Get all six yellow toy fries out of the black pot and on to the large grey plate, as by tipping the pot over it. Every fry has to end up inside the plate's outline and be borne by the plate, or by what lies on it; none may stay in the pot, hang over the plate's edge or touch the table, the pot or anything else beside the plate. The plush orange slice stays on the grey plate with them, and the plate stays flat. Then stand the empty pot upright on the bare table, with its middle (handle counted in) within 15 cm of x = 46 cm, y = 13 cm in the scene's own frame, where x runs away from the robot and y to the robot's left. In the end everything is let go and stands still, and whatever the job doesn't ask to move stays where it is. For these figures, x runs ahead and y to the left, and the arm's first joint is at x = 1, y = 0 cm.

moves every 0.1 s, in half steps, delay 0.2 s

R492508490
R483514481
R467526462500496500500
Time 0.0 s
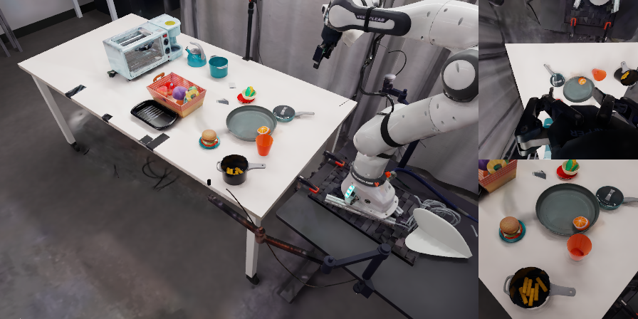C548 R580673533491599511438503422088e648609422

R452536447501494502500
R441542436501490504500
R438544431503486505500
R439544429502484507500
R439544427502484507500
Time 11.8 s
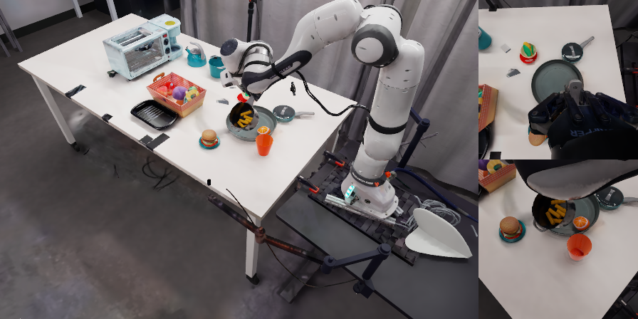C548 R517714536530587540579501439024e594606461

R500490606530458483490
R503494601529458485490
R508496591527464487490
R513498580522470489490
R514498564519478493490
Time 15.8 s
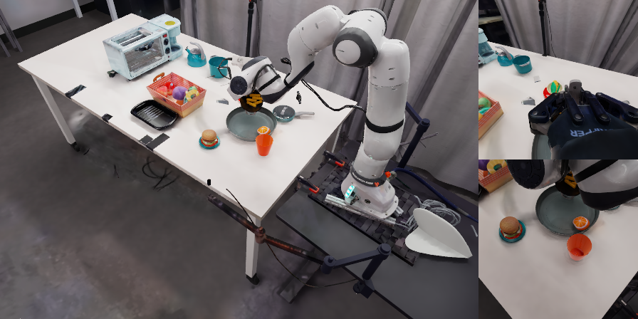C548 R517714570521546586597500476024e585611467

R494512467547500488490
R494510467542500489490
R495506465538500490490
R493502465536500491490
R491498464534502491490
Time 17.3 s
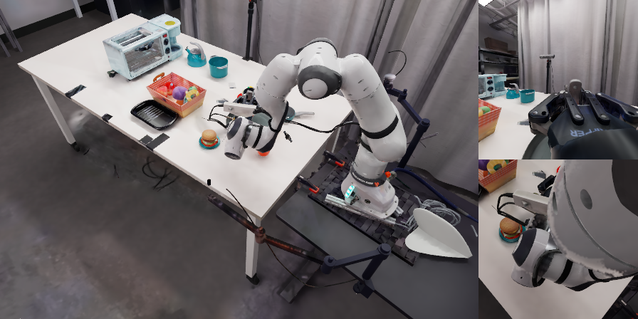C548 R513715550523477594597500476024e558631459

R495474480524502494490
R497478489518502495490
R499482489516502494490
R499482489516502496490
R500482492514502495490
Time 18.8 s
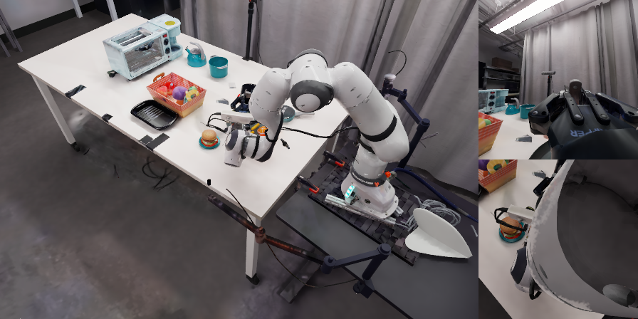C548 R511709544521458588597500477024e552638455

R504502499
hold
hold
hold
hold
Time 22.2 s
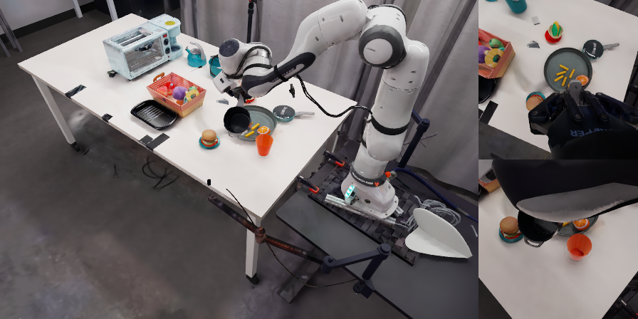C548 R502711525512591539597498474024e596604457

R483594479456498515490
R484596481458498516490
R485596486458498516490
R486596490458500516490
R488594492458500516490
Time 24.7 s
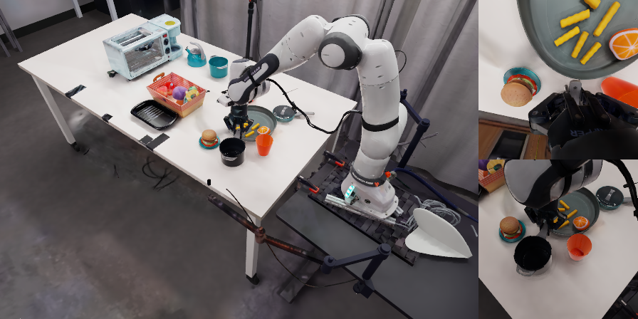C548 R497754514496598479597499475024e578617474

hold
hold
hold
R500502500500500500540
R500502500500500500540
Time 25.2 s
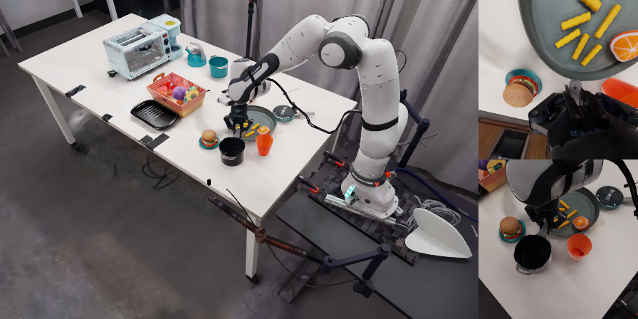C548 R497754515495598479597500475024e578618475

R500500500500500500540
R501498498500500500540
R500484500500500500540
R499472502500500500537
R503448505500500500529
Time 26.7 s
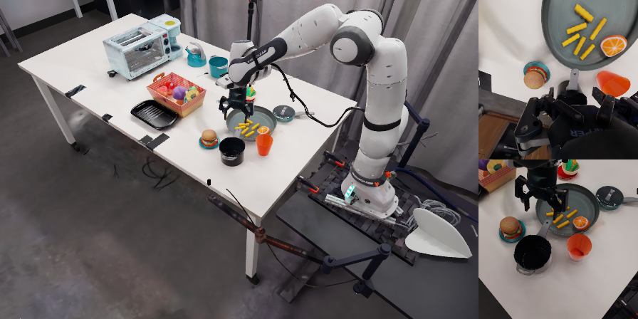C548 R495735517491597479597504476088e585612471

R525488499500502492500
R525488499500502492500
R525488499500502492500
R521488500502502492500
R515488500
R509492498
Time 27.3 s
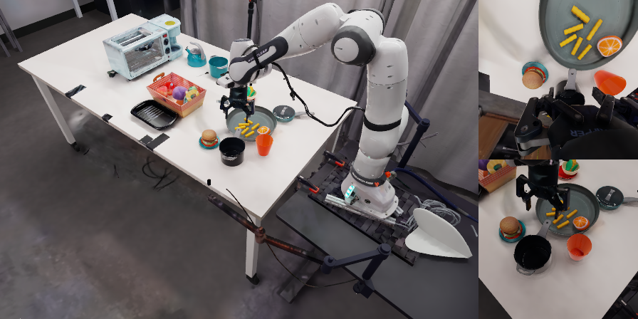C548 R496734517493597479597502476088e586611471

R505498497
R503502497
R501506496
R499504496
R499502498
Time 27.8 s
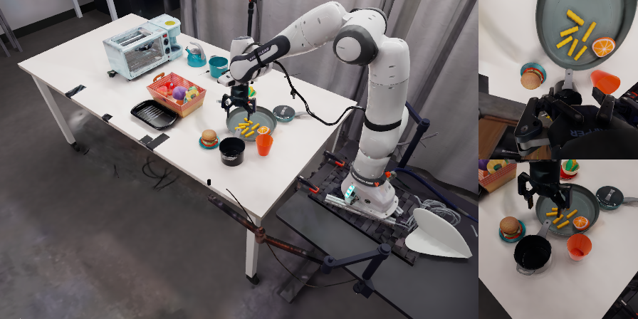C548 R498732517495598479597500475088e587611470

hold
hold
hold
hold
hold
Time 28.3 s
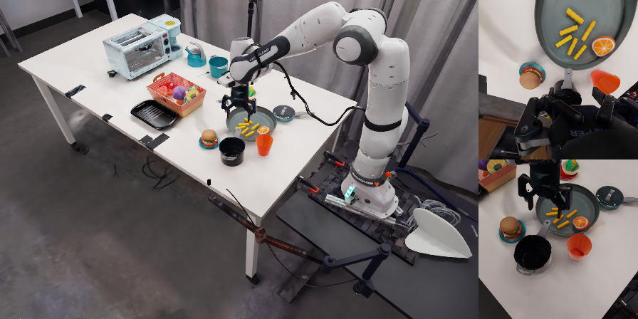C548 R498733517495598479597500475088e587611470

hold
hold
hold
hold
hold
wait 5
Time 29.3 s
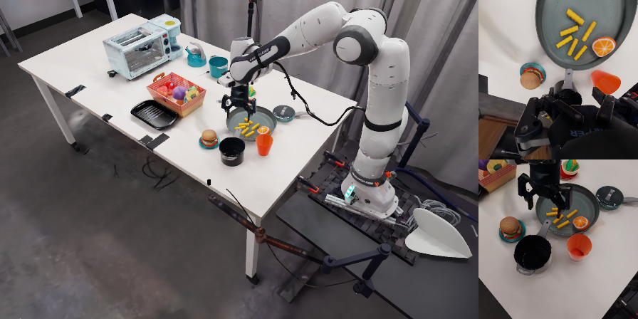C548 R498733517495598480597500475088e587611470

done
